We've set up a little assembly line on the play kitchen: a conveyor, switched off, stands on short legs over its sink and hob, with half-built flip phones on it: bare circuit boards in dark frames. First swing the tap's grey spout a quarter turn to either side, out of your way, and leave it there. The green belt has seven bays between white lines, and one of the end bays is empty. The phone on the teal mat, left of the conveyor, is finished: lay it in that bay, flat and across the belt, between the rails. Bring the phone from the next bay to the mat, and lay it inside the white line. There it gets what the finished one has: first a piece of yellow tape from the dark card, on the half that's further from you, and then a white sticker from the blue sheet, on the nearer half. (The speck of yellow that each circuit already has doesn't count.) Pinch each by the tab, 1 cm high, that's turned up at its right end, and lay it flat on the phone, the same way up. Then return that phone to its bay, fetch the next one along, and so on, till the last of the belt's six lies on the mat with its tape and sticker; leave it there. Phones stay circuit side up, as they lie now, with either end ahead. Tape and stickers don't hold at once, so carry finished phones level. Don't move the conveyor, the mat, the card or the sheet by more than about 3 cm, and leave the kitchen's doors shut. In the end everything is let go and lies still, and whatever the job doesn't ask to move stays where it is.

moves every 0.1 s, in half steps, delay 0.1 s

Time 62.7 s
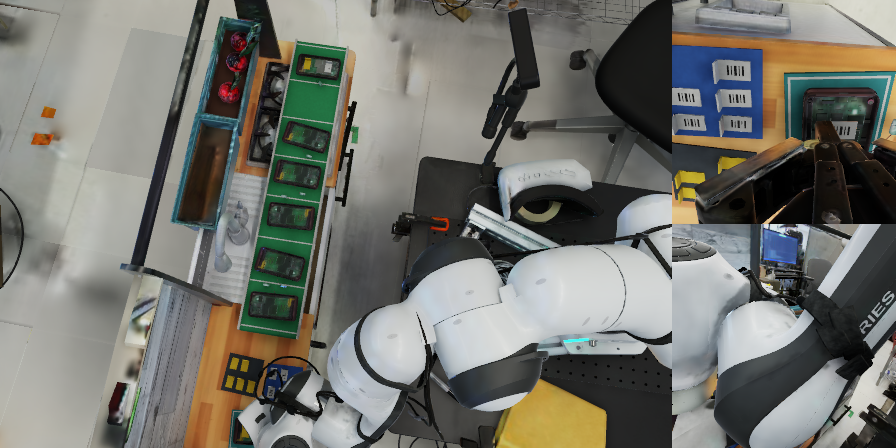C576 R462815213481598501493500400001e542672261

R501504496
hold
hold
hold
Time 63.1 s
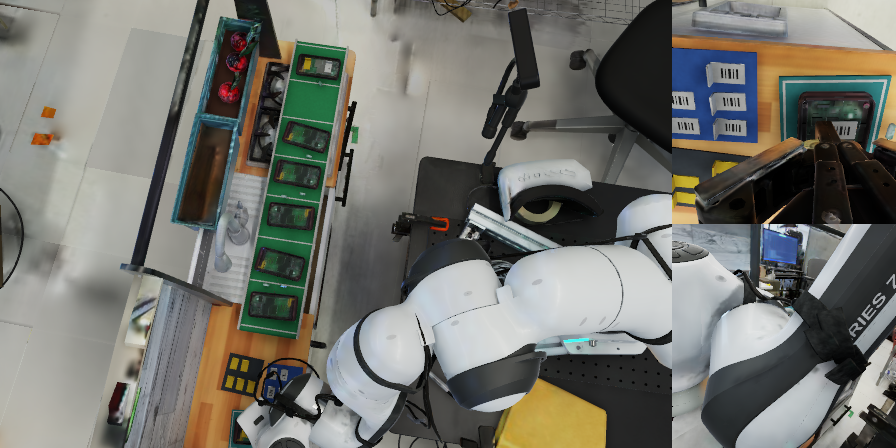C576 R462816212483598501493500400001e541674261

hold
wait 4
R502498501500500500515
R502498501500500500515
R502498501500500500513
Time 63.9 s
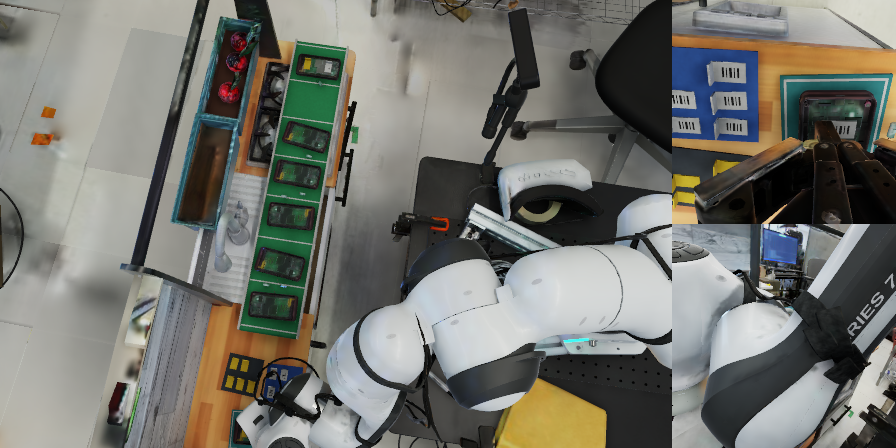C576 R462816212483598501493500400008e541674261

hold
R502496501
R502492501
R502482501
R502474501
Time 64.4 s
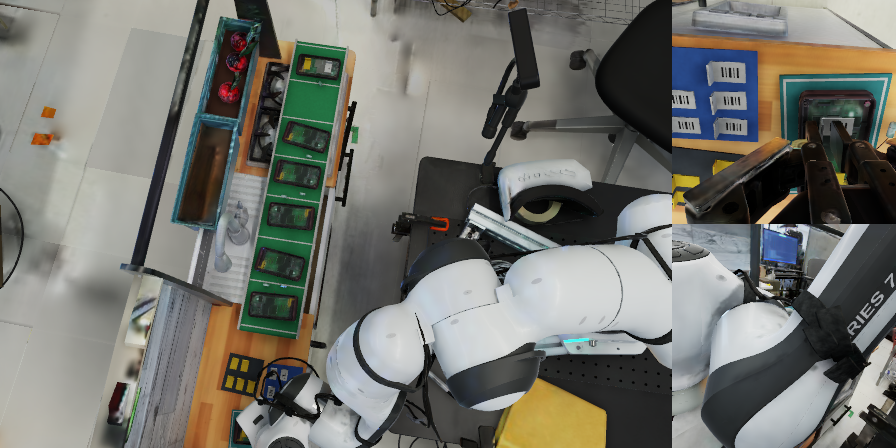C576 R462816212483598501493500400015e541673261

R491470498501500496536
R481468495501500493536
R471480492502500491540
R463494488501500493540
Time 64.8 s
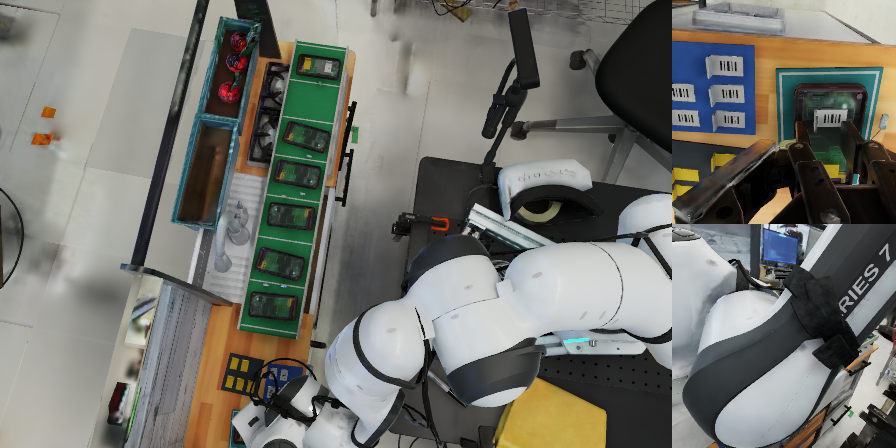C576 R461813211485599501493500400035e541673262

R470510489499502494540
R478524490498502496533
R486526492498502499521
R489522494497500500508
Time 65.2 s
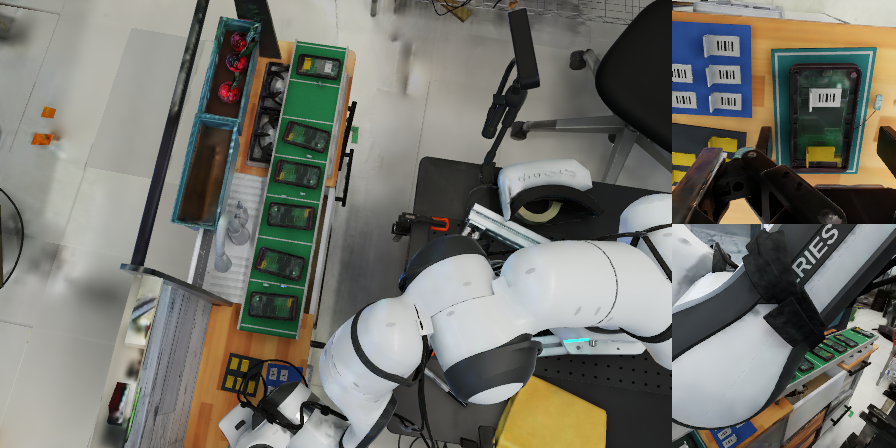C576 R458812211488599501493501400083e541675263

R491514495
R491508495
R492504494
R492504494
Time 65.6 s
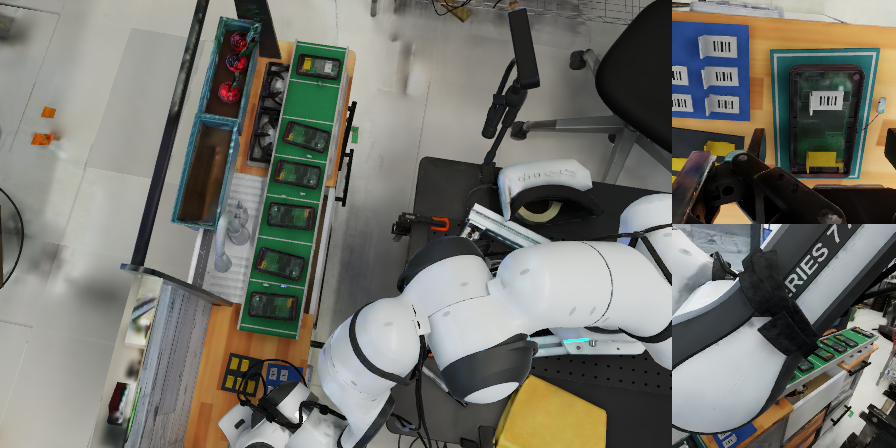C576 R457813211489599501493500400087e540677263

R494506495
R495506496
R497506498
R497502498
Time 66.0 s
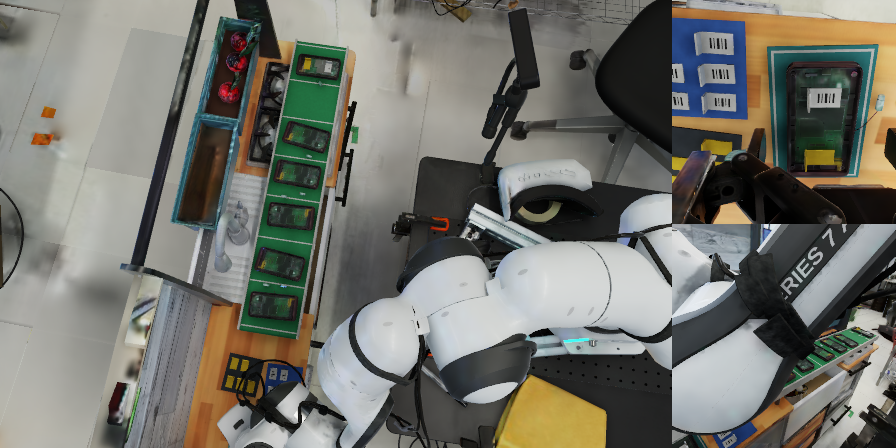C576 R457814210489599501492500400087e540678263

hold
hold
hold
hold
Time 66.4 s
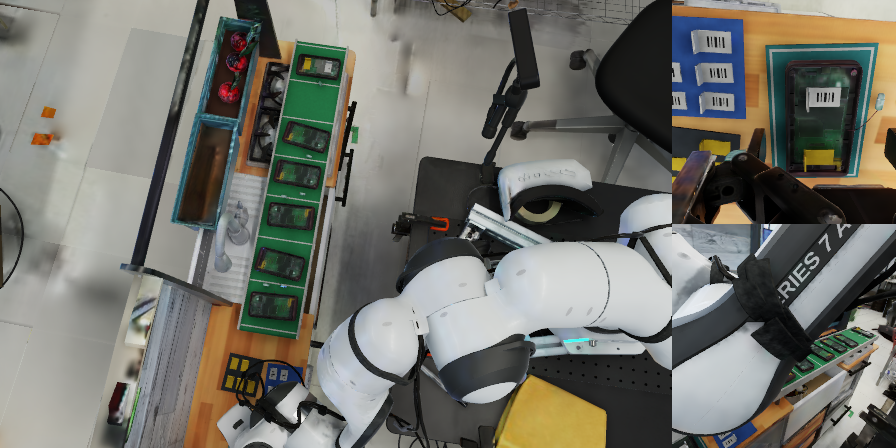C576 R456814210488599500492499400087e540678262

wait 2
R504504501
R507508501
R514520498
R521530499
R526536500
R527540501
R522532505
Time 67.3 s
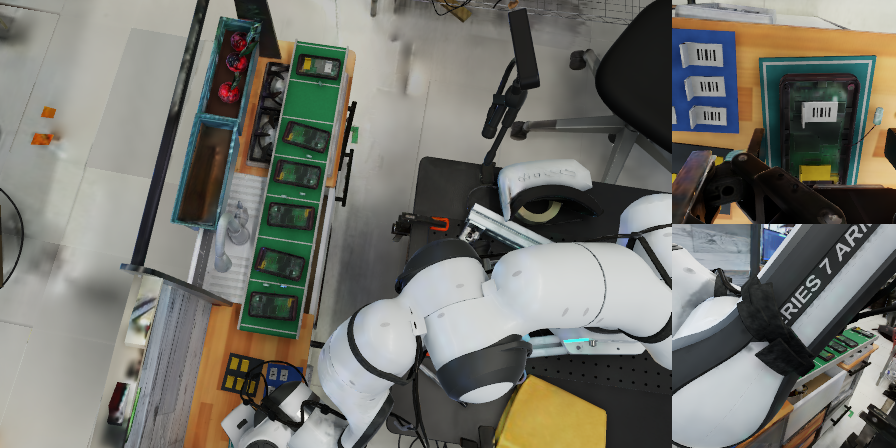C576 R459818209489599499493498400087e540680262

R518524507506502502500
R511512509506502502500
R507502508506502505500
R504498508506502505493
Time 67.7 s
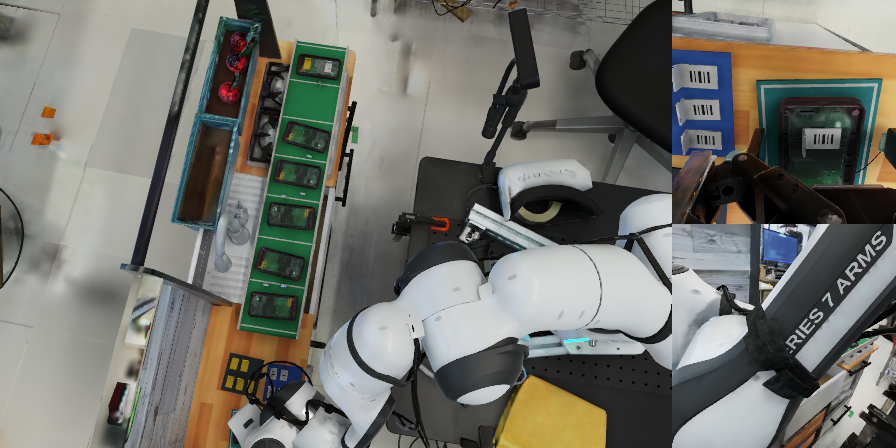C576 R461822208490599498494498400087e540682262

R502498510506502505493
R504498511506504502488
R504496511505504504494
R502496510505502504487
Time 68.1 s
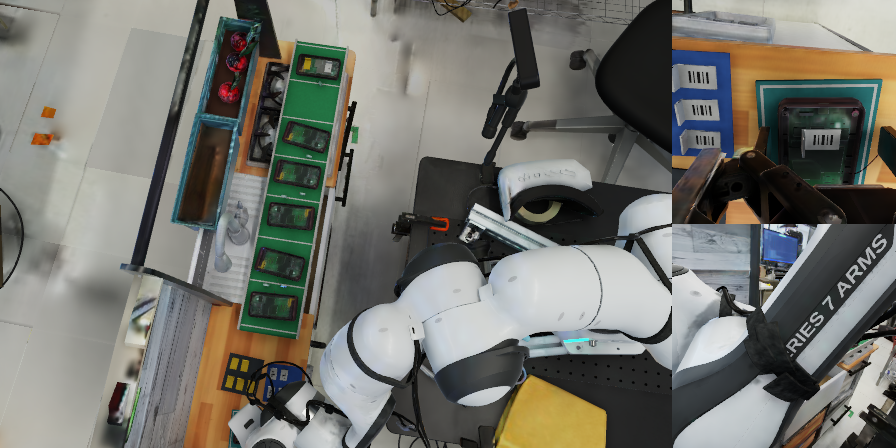C576 R461822208490599499493498400077e540682261

R504494508505502504493
R505492507504500501487
R505490504503500500494
R503490502501500498487
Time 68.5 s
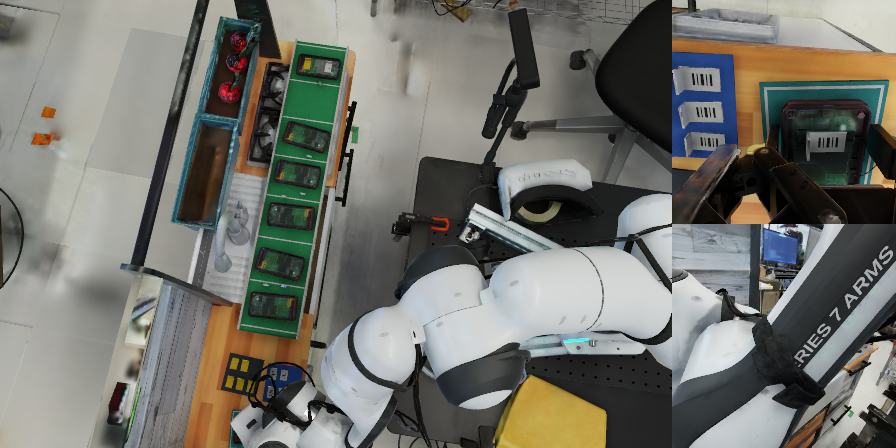C576 R461822209488599500492500400064e540682260

R503492502501500498493
R503496502501500498460
R503500502501500498460
R500496503501500498460
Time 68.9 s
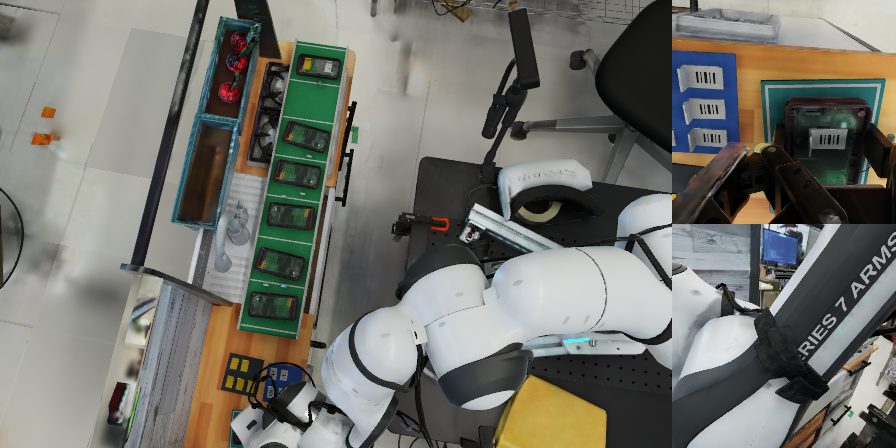C576 R461821209488599501493500400059e540681260

R500490503500500500460
R499476502
R499464502
R502446510
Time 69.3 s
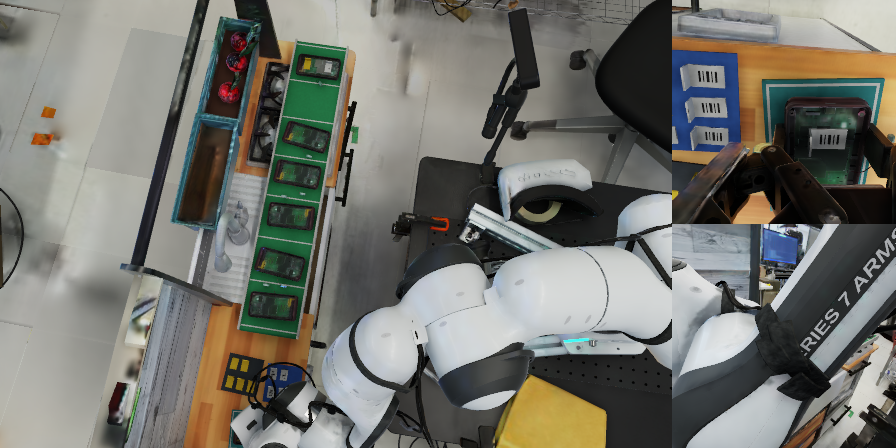C576 R461820209487599501493500400059e540679261

R503434518
R510426542
R517422559
R522422587498502496490
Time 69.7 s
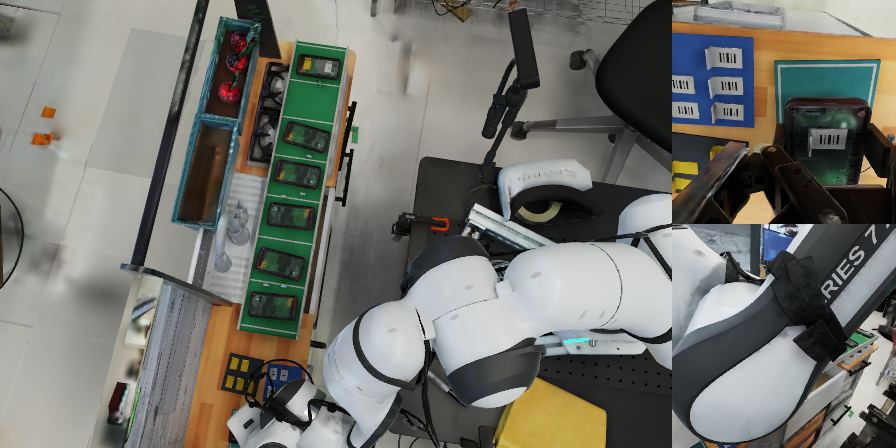C576 R460811212486599502493501400059e542672263

R529424605497502495490
R533430622497500495490
R534434630495496496490
R534444637494496498490
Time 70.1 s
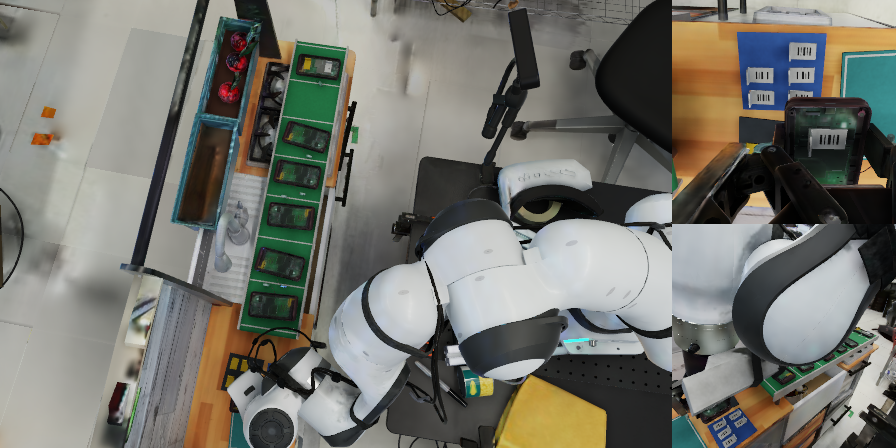C576 R463801230488599504489503401059e545659272

R534452640493494499490
R533464644492494501490
R531472647492494501490
R527480652493496502490
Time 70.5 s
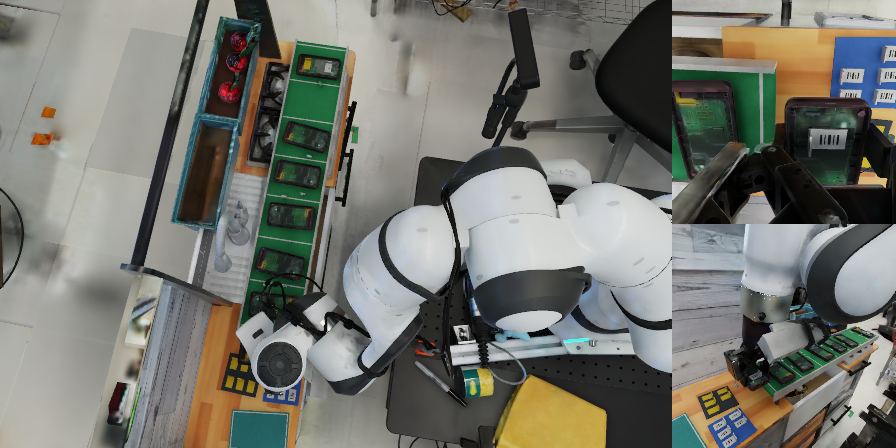C576 R468795255489599504488503401059e550650285

R524484655493496502490
R520486654495496503490
R519486656495494503490
R516486656493494505490
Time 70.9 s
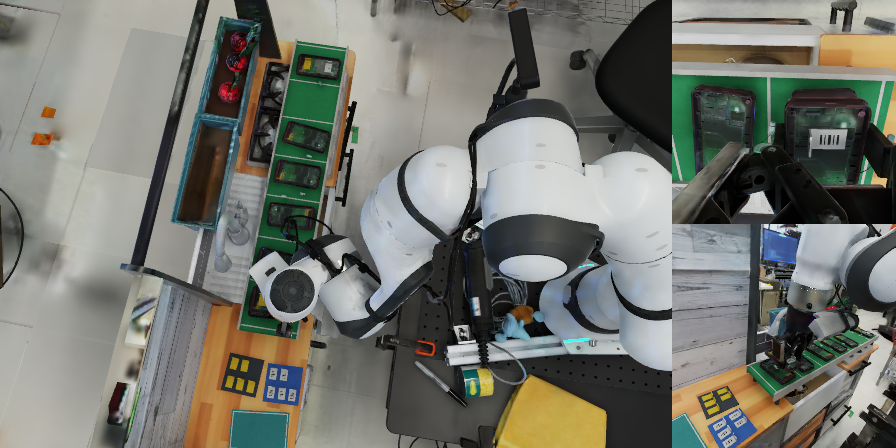C576 R473794282490599504486503401059e555646298

R514486655493496505490
R512486655493496505490
R509486656493496505490
R507486654493496505490
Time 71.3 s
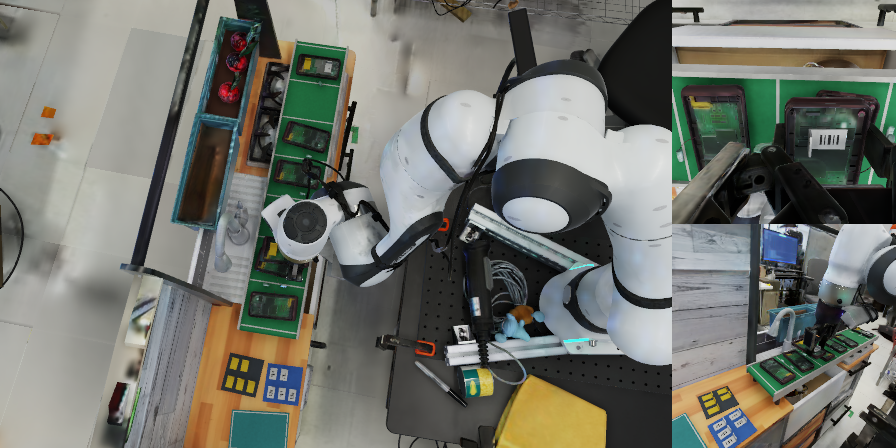C576 R478793310490599505486503401059e562645311

R503488656493498505490
R499488661493498505490
R495492663493500505490
R491496665492500504490
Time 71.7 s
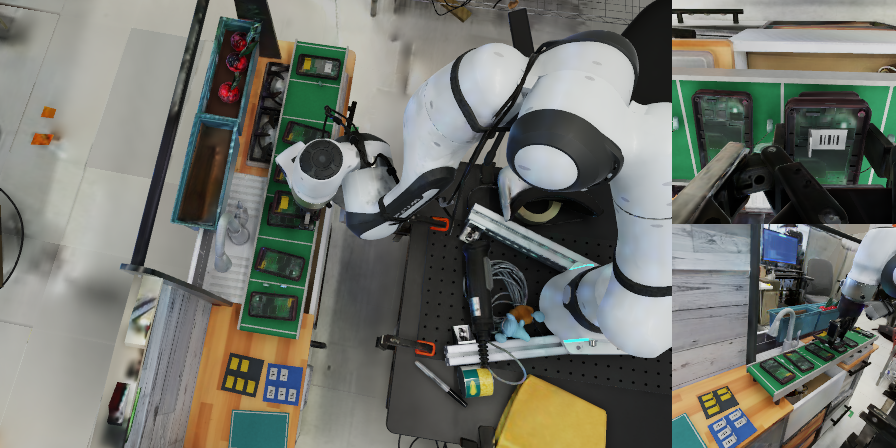C576 R484791336490599505485504401059e570645322

R488504665492500504490
R485510662491500505490
R482514660491500505490
R481518651489500507490
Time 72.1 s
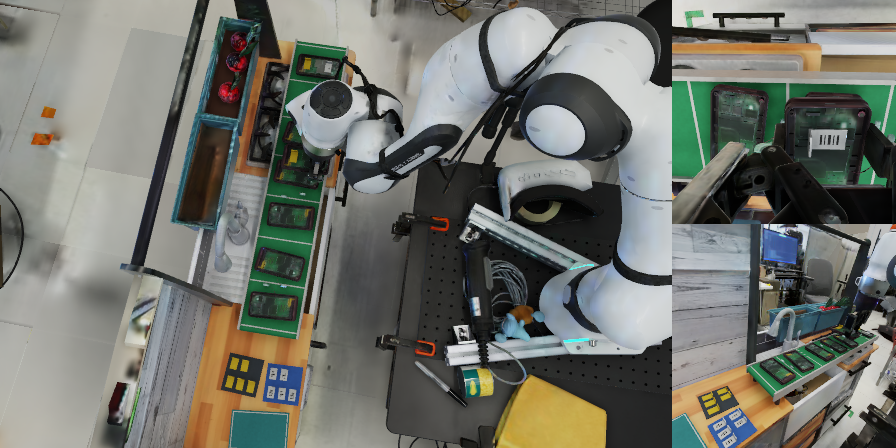C576 R489789362491599506484505401059e577648331

R479518647489500507490
R478520639489500507490
R477520635489500507490
R475526621491498508490
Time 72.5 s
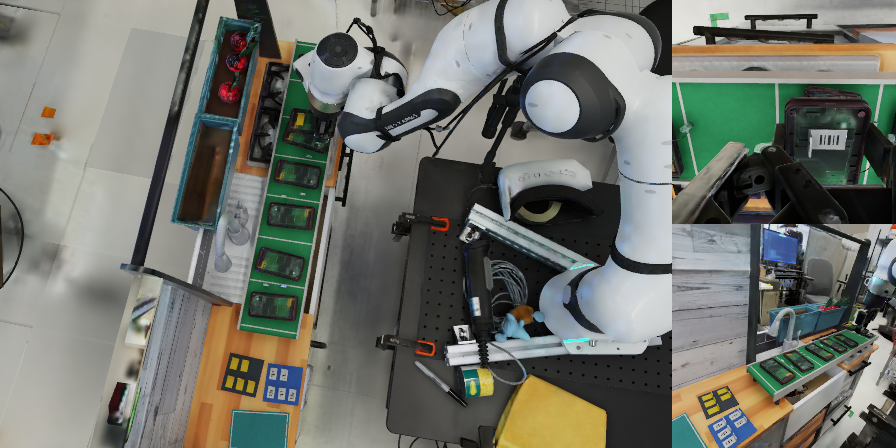C576 R493790385492600506483504402059e581655338

R474530612491498508490
R473540591490500510490
R473548576490500510490
R472556552490500510490
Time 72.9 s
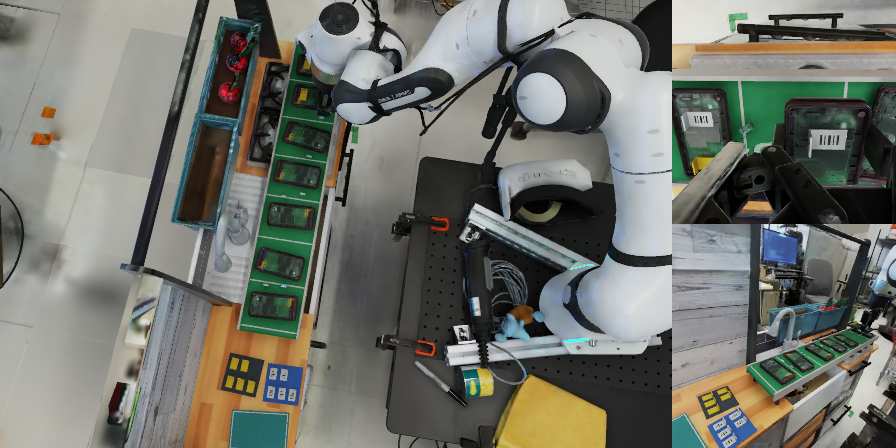C576 R494793400492600506483504402059e582664343

R473558534490498510490
R474558520491498508490
R475552516493498509490
R474544513494498508490
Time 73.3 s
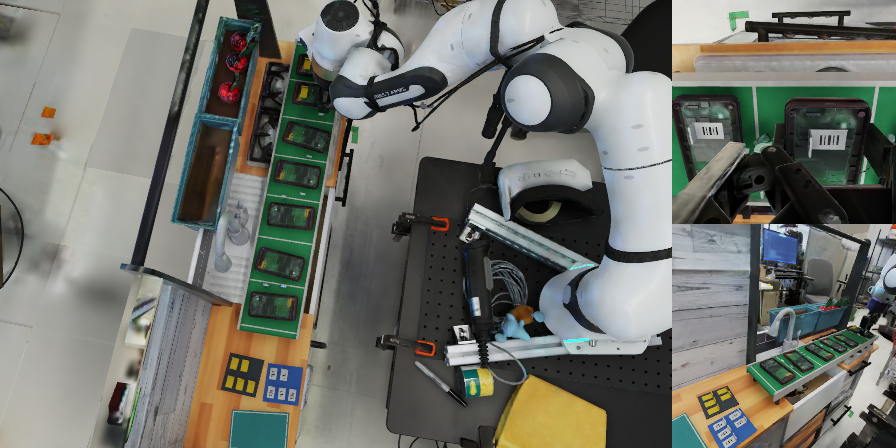C576 R494800404492600504483503402059e581672345

R474538513494498508490
R472532513495498509490
R472528513497498507490
R472524513497498507490
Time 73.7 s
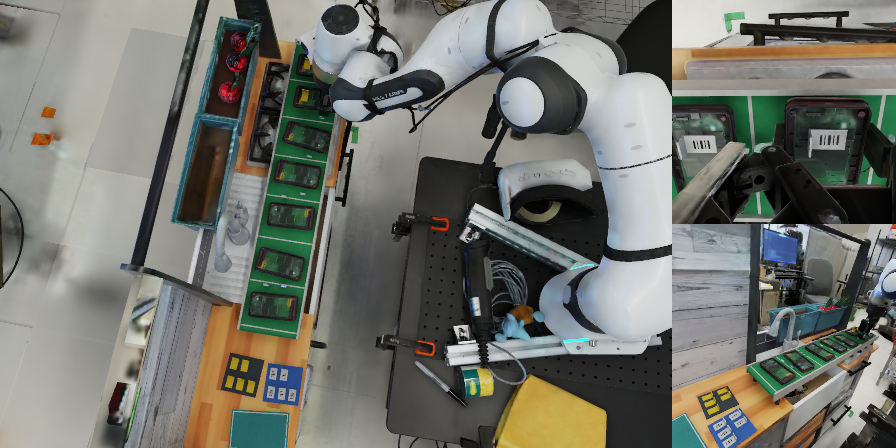C576 R494804404492600503482502402059e581675346

R474522513497498507490
R476518514497498507490
R478516515497498507490
R478514515497498507490
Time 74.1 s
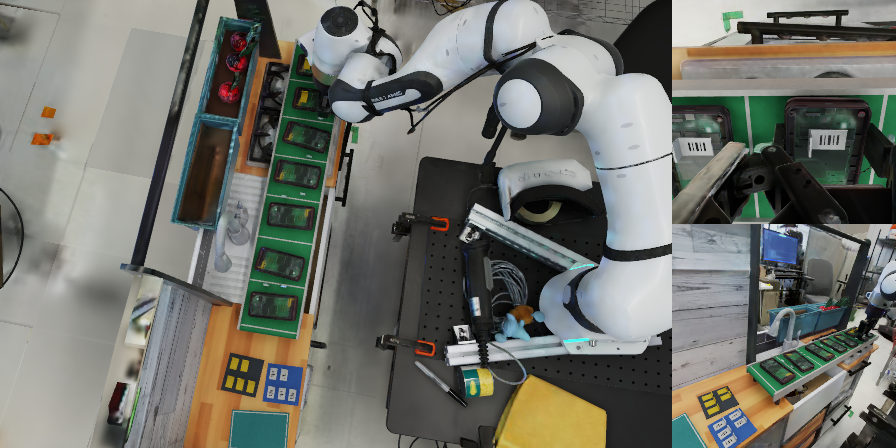C576 R493805404492600503482501402059e580676346

R477514512497498507490
R477514512497498507490
R478512511497498507490
R482506513498498506490
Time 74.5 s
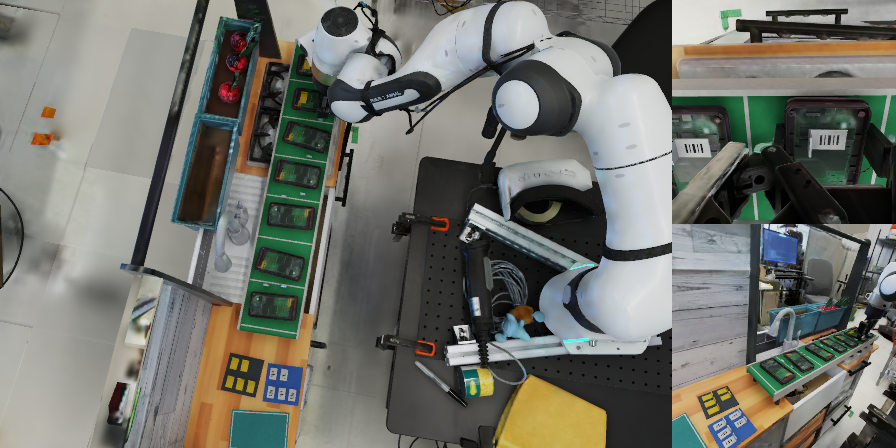C576 R493807404491600502483500401059e580678346

R484498513
R490496510
R493496505
R498496503
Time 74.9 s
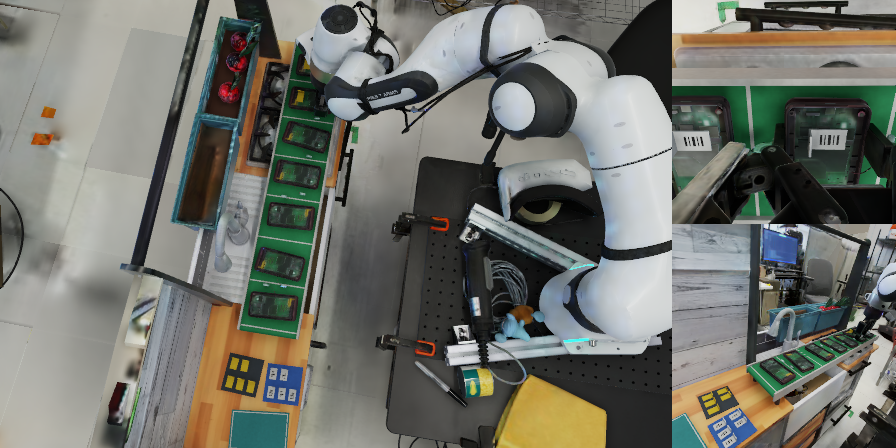C576 R491807405489599501484499401059e580680346

R499496502
hold
hold
hold
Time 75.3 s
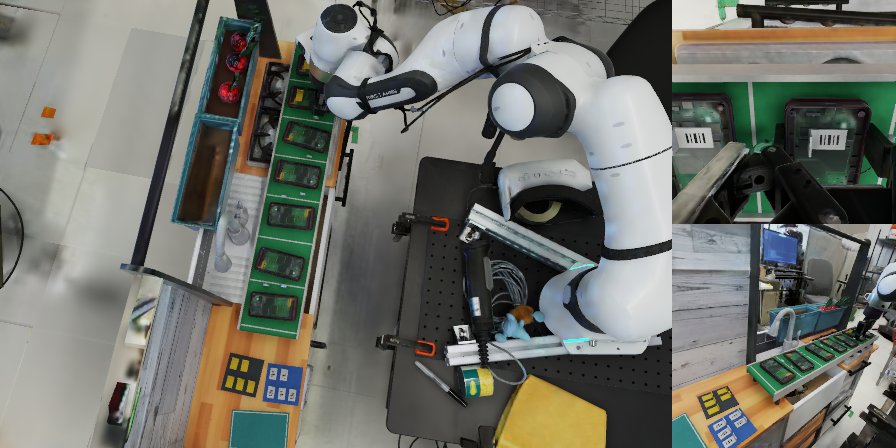C576 R490807406488599501484499401059e580681346

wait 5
R503498500
hold
R503498500
hold
hold
R503498500500500500525
R503496500500500500525
R503498500500500500525
R503498500500500500518
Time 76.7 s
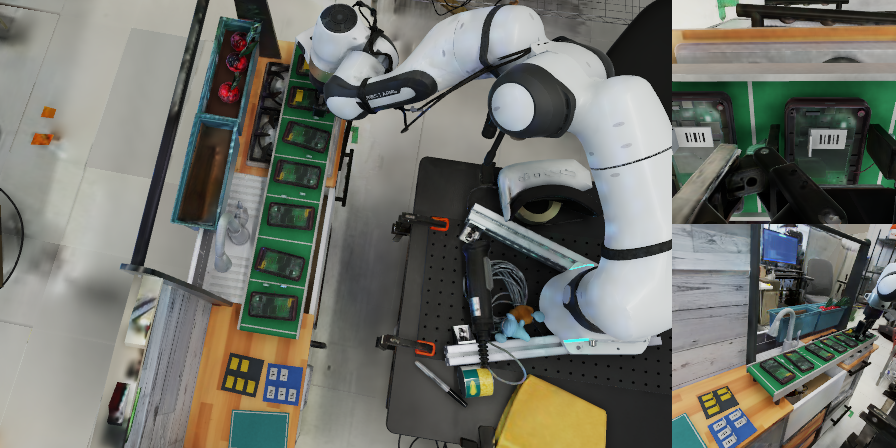C576 R490807406488599501484499401072e580681346

R504492498500500500506
R504484498
R504464498
R504448495
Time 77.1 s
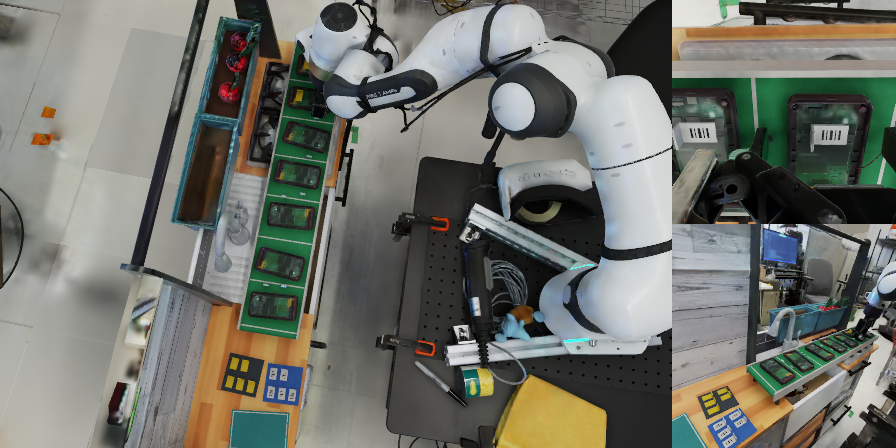C576 R490806407488599502484500401084e580680346

R501438480500504500500
R496434463
R484450431499514502500
R471468402499520504500
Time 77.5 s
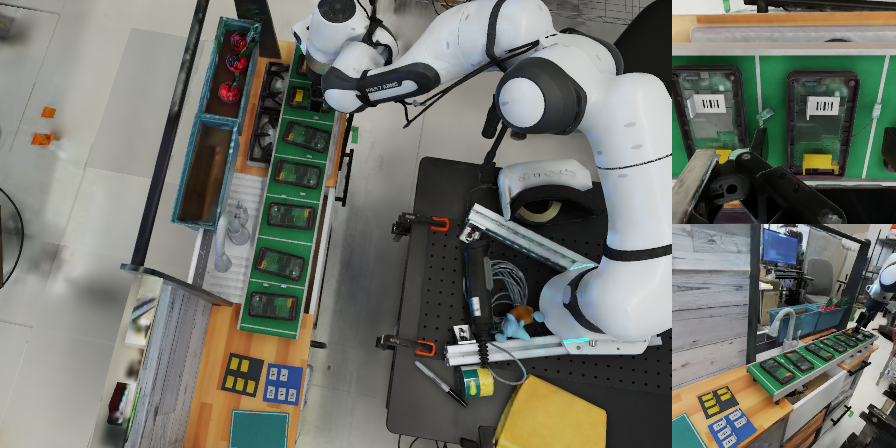C576 R488797406487599502483500401084e580674345

R460496386501524506500
R454516381503526505500
R466530408505520504500
R477536436506516502500
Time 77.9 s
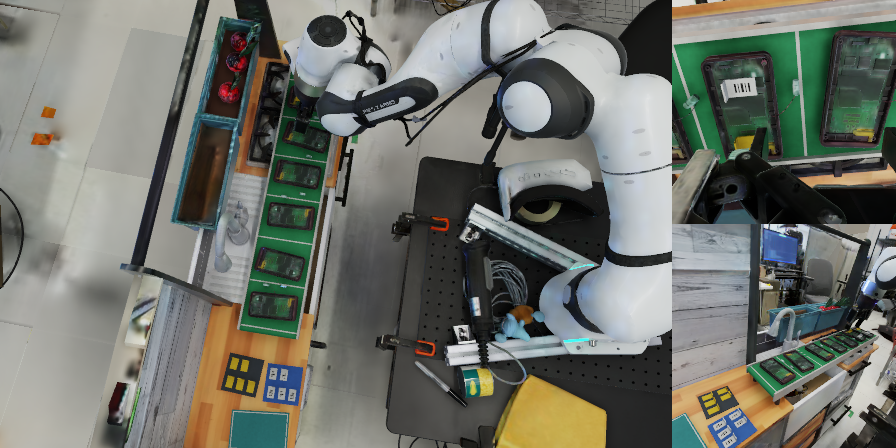C576 R480796389484599501473497404084e578668342

R491530470507510501500
R501524493507508501500
R502516504507506501500
R501512508507504501500
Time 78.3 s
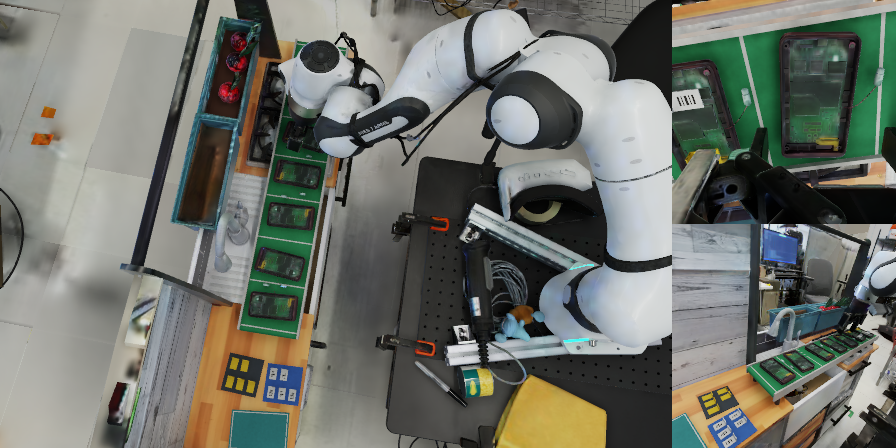C576 R478800382484599502469497405084e574668339

R498510506506504502500
R496508505506502502500
R496508505506502502500
R498508503506502502500
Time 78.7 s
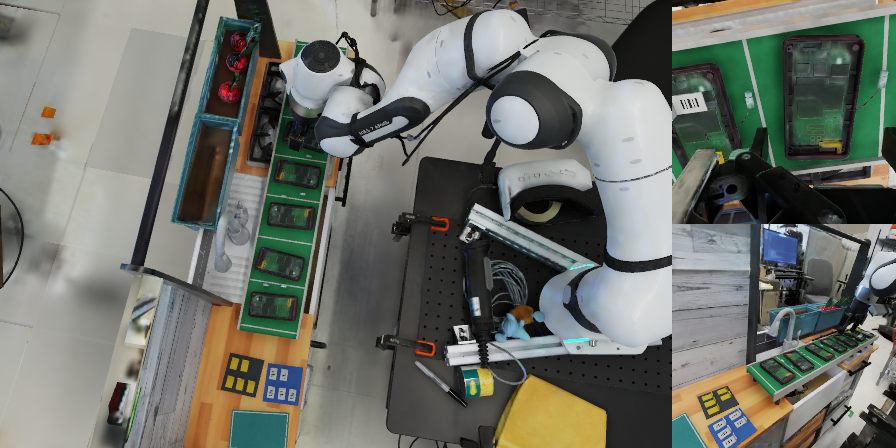C576 R478800383484599502469497405084e574668339

R498510503506502502500
R498510499
R498506499
hold
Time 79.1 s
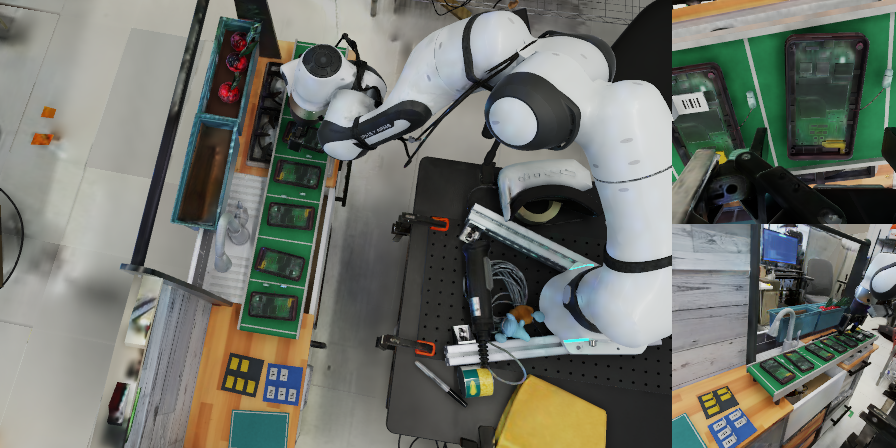C576 R478801383484599505468499405084e573668339

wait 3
R502504501
R503508500
R507516498
R512524494500498500500
R516530493
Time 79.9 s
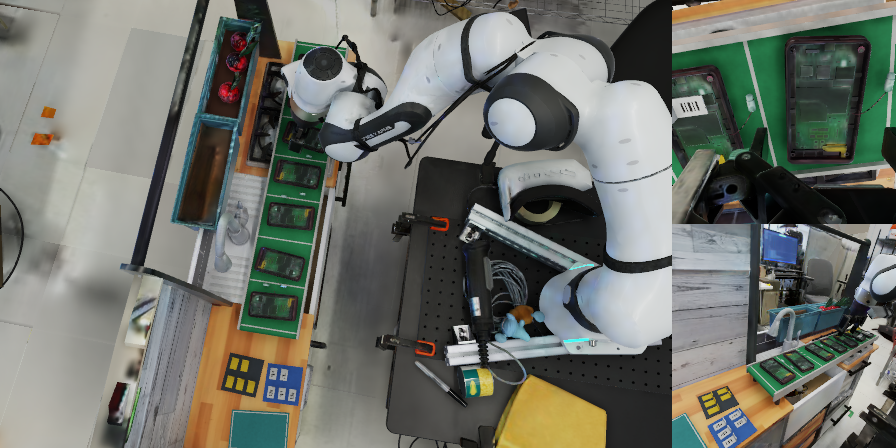C576 R479802383484598505468500405084e573669339

R517532491500496500500
R515526491
R511518493
R505508497
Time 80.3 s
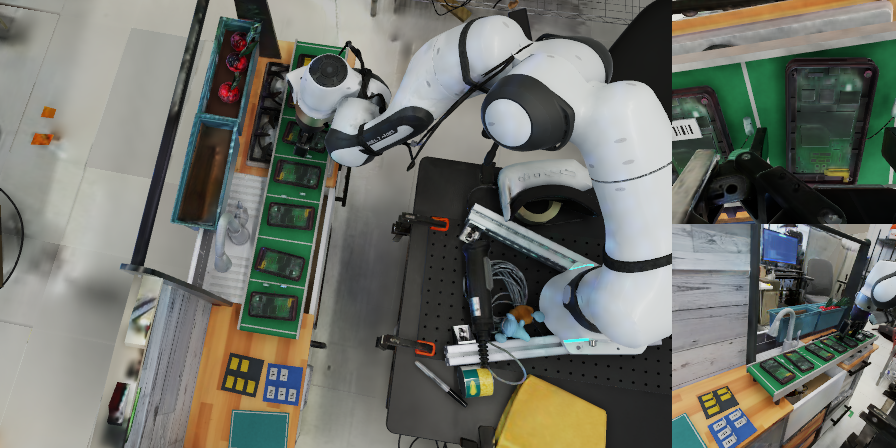C576 R481807382483598505469500405084e573670339

R502502497
hold
hold
R501498498498498499490
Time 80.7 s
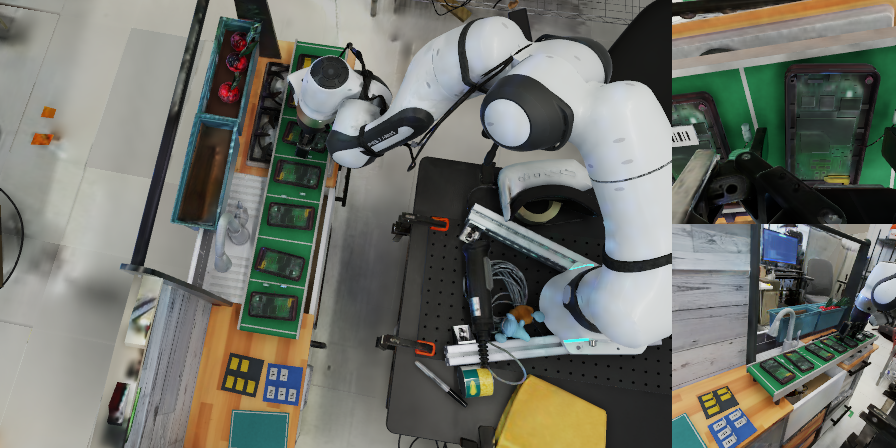C576 R482807382483598505470500405084e573671340

R501498498498498499490
R501498498498498499483
R501496498498498499493
R501496498498498499487
